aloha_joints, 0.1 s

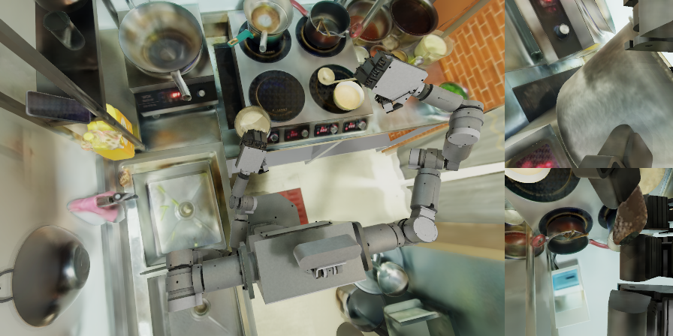R joints -9 55 -125 97 87 -52 120, 539 -311 773, 69 -23 -69, -65 -62 -45, 0, tips -62 -83 120, -60 -94 119, -31 -91 90, -6 -90 63. L joints -74 -116 -67 99 -128 -35 -3, 476 54 458, 65 -18 -74, 75 1 66, 0, tips -57 103 102, -55 108 108, -26 117 109, -11 105 31. Camera 169 217 1399, 19 -13 -97, -18 -98 10
[-1.298, -2.026, -1.178, 1.735, -2.226, -0.606, -0.049, 0.00, -0.057, 0.103, 0.102, -0.055, 0.108, 0.108, -0.026, 0.117, 0.109, -0.011, 0.105, 0.031, -0.164, 0.958, -2.180, 1.693, 1.523, -0.906, 2.089, 0.00, -0.062, -0.083, 0.120, -0.060, -0.094, 0.119, -0.031, -0.091, 0.090, -0.006, -0.090, 0.063]

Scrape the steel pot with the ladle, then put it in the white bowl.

[-1.077, -2.038, -1.233, 1.891, -2.273, -0.648, 0.119, 0.00, -0.057, 0.103, 0.102, -0.055, 0.109, 0.108, -0.026, 0.117, 0.110, -0.011, 0.105, 0.031, -0.164, 0.958, -2.180, 1.693, 1.523, -0.906, 2.089, 0.00, -0.062, -0.084, 0.120, -0.060, -0.094, 0.118, -0.031, -0.091, 0.091, -0.006, -0.090, 0.063]
